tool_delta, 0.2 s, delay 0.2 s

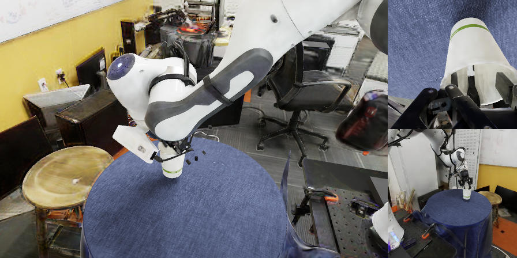R -43 502 599, 28 90 35, -76 -2 65, 53. Camera 631, 2 58 81, 100 -4 0

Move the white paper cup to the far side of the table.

R530524497502498500499
